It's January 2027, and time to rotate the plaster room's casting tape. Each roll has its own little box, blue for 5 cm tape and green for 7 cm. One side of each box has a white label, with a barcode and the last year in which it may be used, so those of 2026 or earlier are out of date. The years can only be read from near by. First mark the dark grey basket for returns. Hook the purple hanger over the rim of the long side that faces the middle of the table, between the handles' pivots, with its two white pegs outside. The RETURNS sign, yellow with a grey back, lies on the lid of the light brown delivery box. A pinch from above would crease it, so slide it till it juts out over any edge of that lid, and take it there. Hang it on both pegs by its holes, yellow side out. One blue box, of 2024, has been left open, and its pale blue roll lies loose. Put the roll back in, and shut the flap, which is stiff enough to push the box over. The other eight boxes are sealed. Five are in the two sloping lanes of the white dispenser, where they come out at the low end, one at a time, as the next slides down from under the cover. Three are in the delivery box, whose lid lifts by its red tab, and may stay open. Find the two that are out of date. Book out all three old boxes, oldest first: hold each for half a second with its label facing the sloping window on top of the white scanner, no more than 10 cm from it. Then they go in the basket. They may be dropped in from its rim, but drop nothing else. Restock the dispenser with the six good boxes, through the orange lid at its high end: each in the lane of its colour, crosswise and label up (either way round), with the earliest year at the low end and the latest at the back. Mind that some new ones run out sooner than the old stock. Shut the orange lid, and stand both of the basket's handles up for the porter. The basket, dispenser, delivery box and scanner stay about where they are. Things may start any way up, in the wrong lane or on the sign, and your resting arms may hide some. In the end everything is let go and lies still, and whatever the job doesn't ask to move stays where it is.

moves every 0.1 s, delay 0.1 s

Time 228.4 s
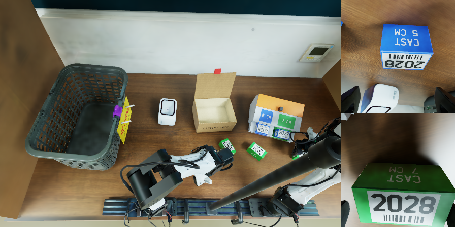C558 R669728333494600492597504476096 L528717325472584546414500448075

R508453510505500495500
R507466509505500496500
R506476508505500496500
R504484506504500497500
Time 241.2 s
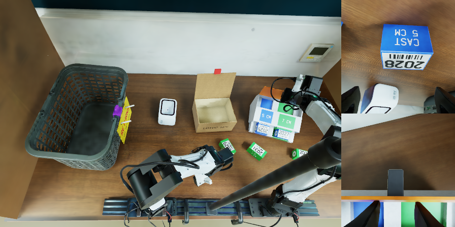C558 R650694399519570569596501473036 L528717325472584546414500448075

R498497507
R497498504
R497498504
R496498504
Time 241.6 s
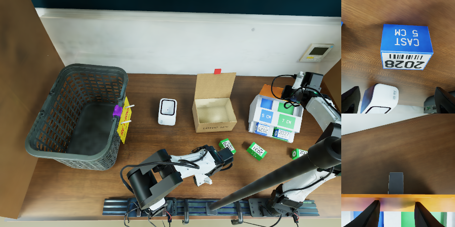C558 R651693401519571568596501473036 L528717325472584546414500448075

R496498504
R496489497
R495480490
R493471483
R492463477
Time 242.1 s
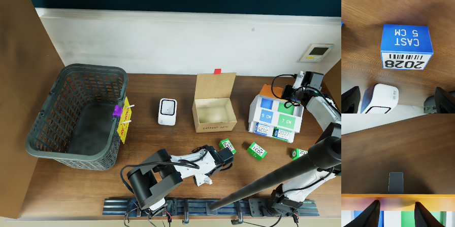C558 R651693400518572567596501473036 L528717325472584546414500448075

R493462482504499498500
R495469489505499498500
R496481493503499499500
R495488493
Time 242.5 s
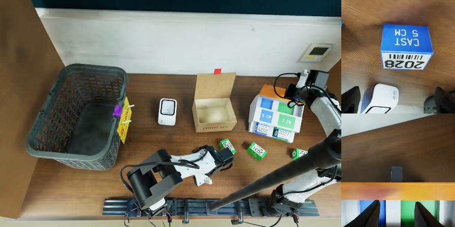C558 R650686397519571568596501473036 L528717325472584546414500448075

R495489493
R496488493
R496488494
R496492496
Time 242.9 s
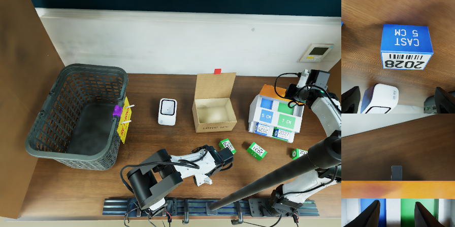C558 R649684396519571568596501473036 L528717325472584546414500448075

R497498498
R497504499
R498505499
R499505499
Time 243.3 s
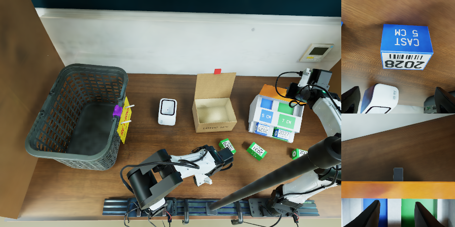C558 R649682396519570569596501473036 L528717325472584546414500448075

R499505499
R499505499
R499504499
R500504499
R500504499
R500504499
R500503499
hold
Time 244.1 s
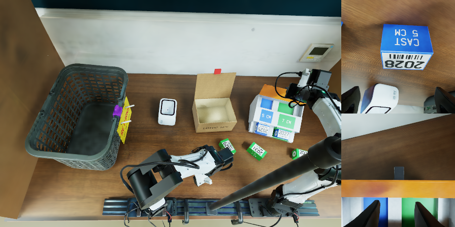C558 R649683395519570569596501473036 L528717325472584546414500448075

hold
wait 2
R500506494500500500508
R501512488499500500508
R502518479499500500519
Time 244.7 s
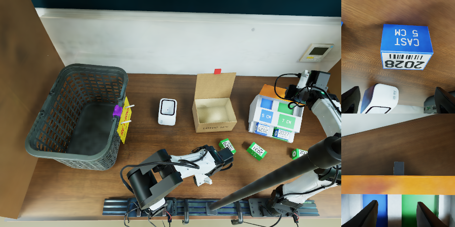C558 R648684395518571568596501473040 L528717325472584546414500448075

R503516474500500500516
R504510478501500500507
R506511478501500500521
R506514476501500500521
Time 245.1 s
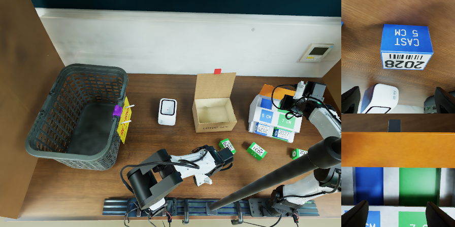C558 R647694385518575564596500474064 L528717325472584546414500448075

R505520471500500500510
R505512480
R504512481501500501510
R505514478501500501510
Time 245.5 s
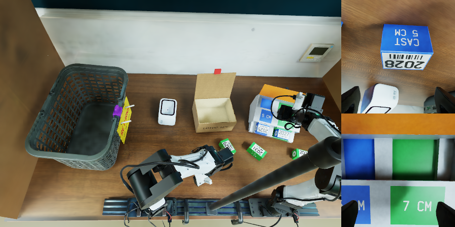C558 R647702376518576562596499473082 L528717325472584546414500448075

R505520472500500501505
R504513481
R503511484
R504509486502500500500
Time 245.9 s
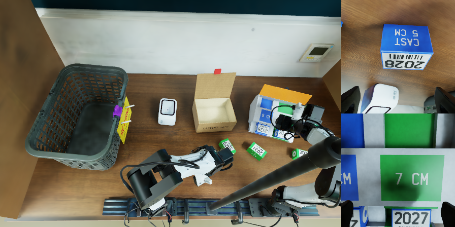C558 R648709367517578560596500473089 L528717325472584546414500448075

R504510484
R504508487
R504504491502500500500
R504503493
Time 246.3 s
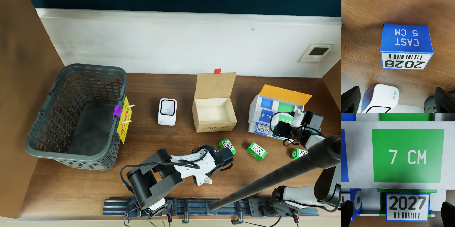C558 R648714362517579559596500473089 L528717325472584546414500448075

R504501496
R503501496502500500500
R503500496
R504500496
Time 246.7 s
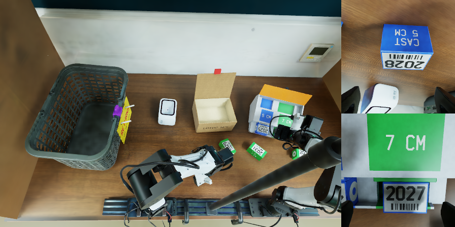C558 R647717359517580558596499473089 L528717325472584546414500448075

R504500497502500500500
R504499498
R504497501
R504496502
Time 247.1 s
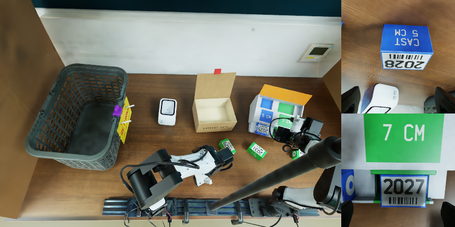C558 R648718357517580558596499473089 L528717325472584546414500448075

R503495503503500500500
R503495503503500500500
R503495502503500501500
R503496502
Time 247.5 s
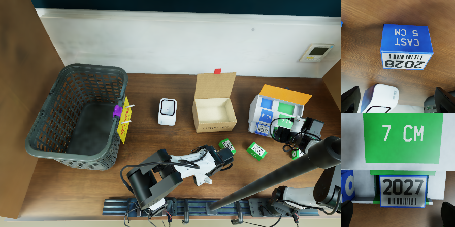C558 R648718357516579558596500474089 L528717325472584546414500448075

R501497502
R500498502
hold
hold
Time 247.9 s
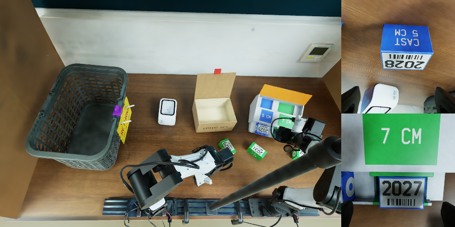C558 R648717357516579559596501474089 L528717325472584546414500448075

hold
R503503504
R506508508
R506514510
R505520509497500501500
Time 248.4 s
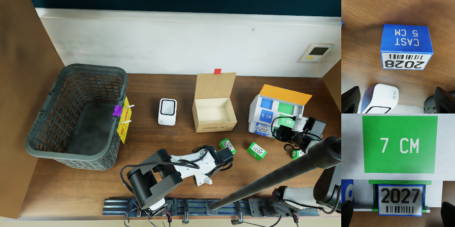C558 R649717359516577562596500474089 L528717325472584546414500448075

R504520511
R503518513
R502518514
R503517516
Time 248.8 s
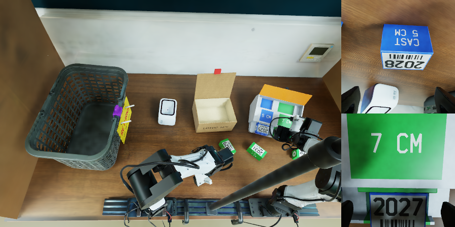C558 R651723362516578561596501474089 L528717325472584546414500448075

R503511513
R501506509
R500502506499499500495
R500501507500499499495
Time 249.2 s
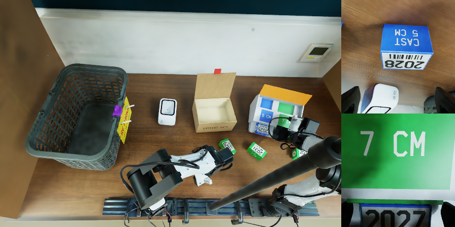C558 R652726364516578560596501474088 L528717325472584546414500448075

R499502504499500500490
R498502502499500500490
R500501501499500500490
R500501500499500500490
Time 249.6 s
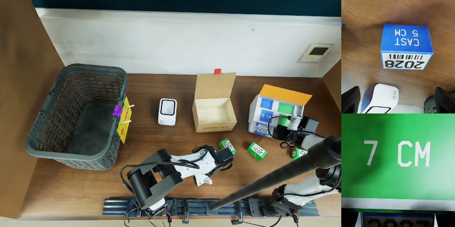C558 R652726365515578561597501475078 L528717325472584546414500448075

R500501500499500500495
R500501500500500500495
R500496500500500500495
R500492500500500500505
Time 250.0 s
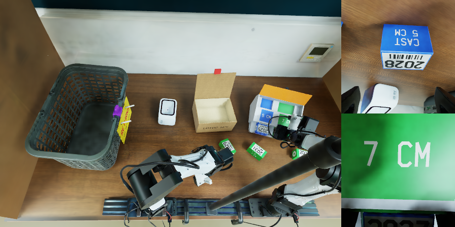C558 R652726365515578560597501475077 L528717325472584546414500448075

R501485497
R501478494501501499500
R500469489
R500461486503501498500
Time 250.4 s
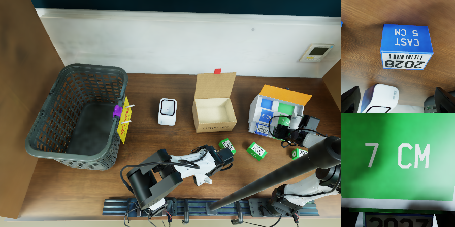C558 R651726365514580558597501475077 L528717325472584546414500448075

R502462492506501498500
R504463504510499496500
R506464512513499496500
R506464512513499496500
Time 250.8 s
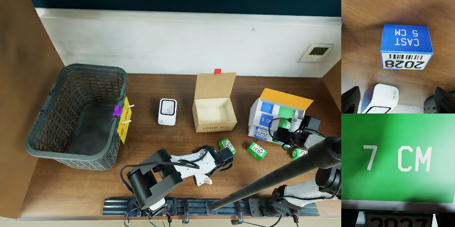C558 R649725358513586550596501473077 L528717325472584546414500448075

R506464512513499496500
R506464512513499496500
R505464512513499496500
R505466511512499496500
R504472510510499497500
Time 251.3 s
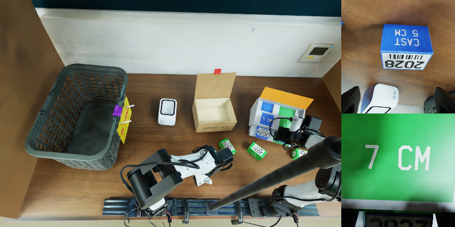C558 R650723358514584552596501473078 L528717325472584546414500448075

R503478510508499497500
R502483509506499498500
R502486508505499498500
R502487508505499498500
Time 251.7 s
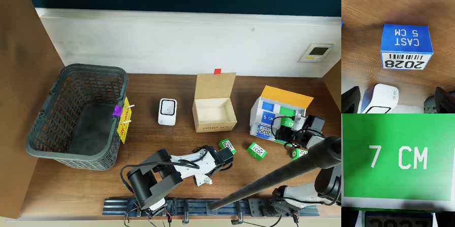C558 R650720359515582555596501473078 L528717325472584546414500448075

R501489507504499499500
R501491506503499499500
R501493505
R501494505
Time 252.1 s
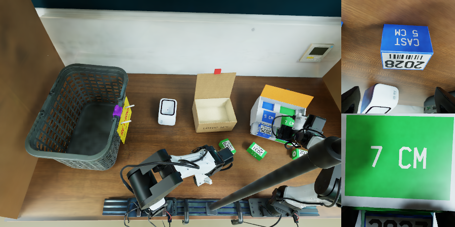C558 R650718359515581557596501473078 L528717325472584546414500448075

R501495505
R501496504
R501496504
R501496504
R501496504
R501496504
R500497504
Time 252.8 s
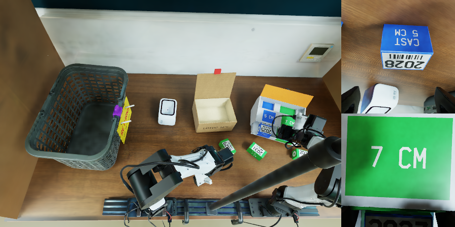C558 R651718360515580558596500473077 L528717325472584546414500448075

R500498503
hold
hold
hold
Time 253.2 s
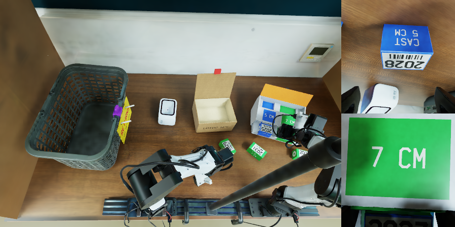C558 R651717361516579559597500474077 L528717325472584546414500448075

hold
R499502499
R499502499
R499502499
R499502499
R499502499
R499507502
R499511504
R499515506
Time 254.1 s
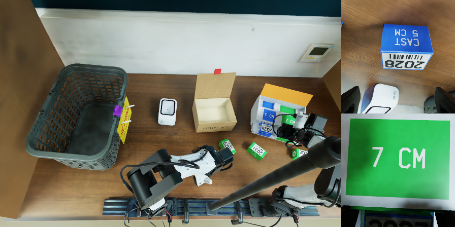C558 R651716361516579559597500474077 L528717325472584546414500448075

R499521506
R498526503497500501500
R498527501495500501500
R498528498494501501500
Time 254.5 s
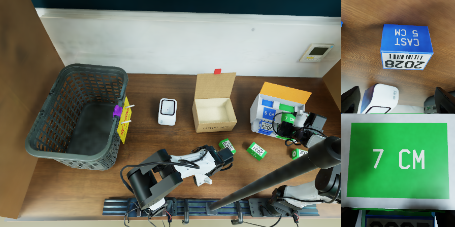C558 R652716365516576563597501475077 L528717325472584546414500448075

R499529496493501501500
R499529497494501501500
R499528496494502501500
R499526495494502501500
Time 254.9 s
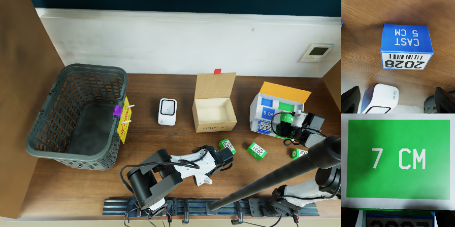C558 R652719366515576563597501476077 L528717325472584546414500448075

R499524493493502501500
R498524491493502501500
R498523491493502501500
R499524491493502501500
R499524491493502501500
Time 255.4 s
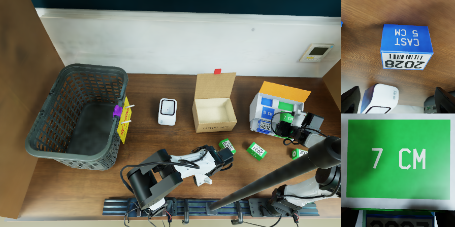C558 R652720368515575564597501476077 L528717325472584546414500448075

R498522490493502501500
R498519489493502501500
R499515490494502500500
R499514490495502500500
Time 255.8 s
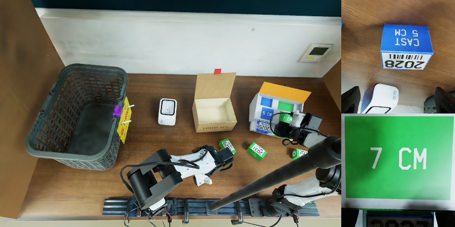C558 R652722368515576563597501476077 L528717325472584546414500448075

R499513491495502500500
R499512491495502500500
R499510491496502500500
R499509492497502500500
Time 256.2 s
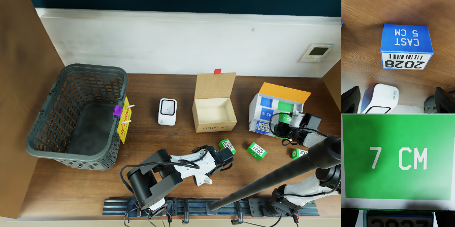C558 R652723367515577562597501476077 L528717325472584546414500448075

R499508493497502500500
R500507493
R500506494
R501504495
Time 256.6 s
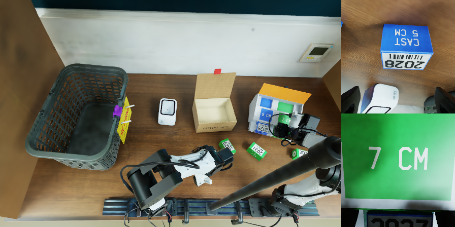C558 R651724367515578560597501475077 L528717325472584546414500448075

R501503496
R502501497
R502501498
R502501498
R502501498
R501501498
R501501498
R501501498
R500501498
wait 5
R500502499
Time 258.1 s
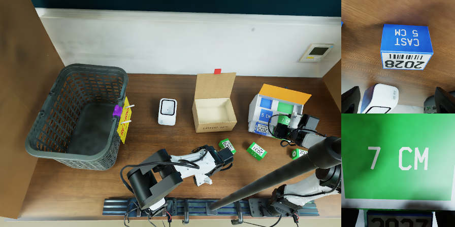C558 R651725366515579560597501475077 L528717325472584546414500448075

R500504499
R500505499
R500506499
R500506499
R500506499
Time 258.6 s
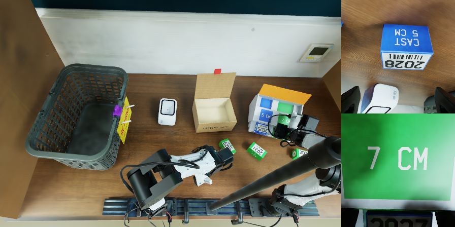C558 R651725366516578561597500475077 L528717325472584546414500448075

R500506499499499501514
R500506499499499501513
R498506499499499502507
R495506500499498503500
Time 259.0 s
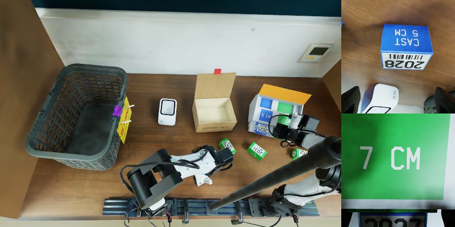C558 R652725366518578560596498473089 L528717325472584546414500448075

R495506500499498503500
R495506500499498503500
R497507498500499502500
R497508495501499502500
R497508495
R497510492500500502500
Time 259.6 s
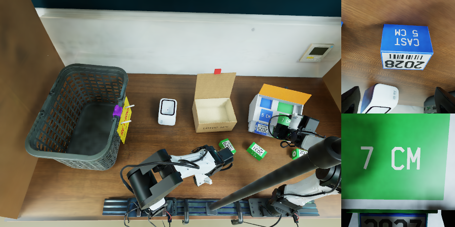C558 R652725366518576562596499474089 L528717325472584546414500448075

R496511490501500502500
R496511490
R496511490497500503500
R496511490496500503495
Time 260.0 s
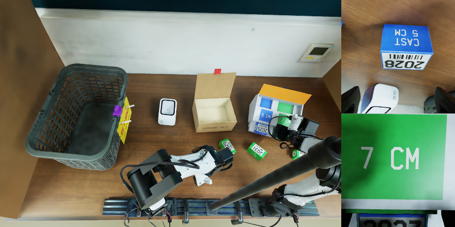C558 R653725366519573566596499474089 L528717325472584546414500448075

R496511490496500503495
R496511490496500503490
R496511490495500502490
R498510490496501502490
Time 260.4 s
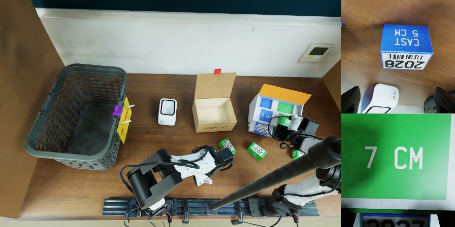C558 R652725366517573566597500475081 L528717325472584546414500448075

R500509490496501501490
R500509490496501501495
R499509491496501501495
R500508492496501500495
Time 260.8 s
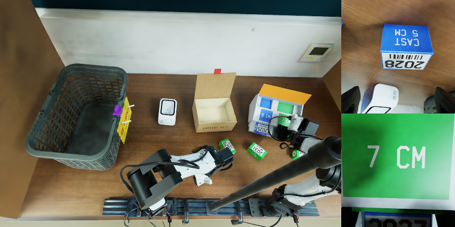C558 R652725366516573567597501475077 L528717325472584546414500448075

R500508492496501500505
R500508492496501500500
R500507492497501500500
R500507492497501500500
R500507492497501500500
R500507493497501500500
R500507493497501500500
R500507493497501500500
R500507493497501500500
R500507493497501500500
R500507493497501500500
R500507493497501500500
R500507493497501500514
R500507493497501500514
R501502498499501499508
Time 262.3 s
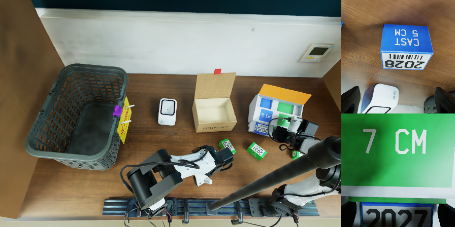C558 R651728363515576563597502474086 L528717325472584546414500448075

R503490512504499498500
R503490512504499498500
R502490512504499498500
R501490511503498499500
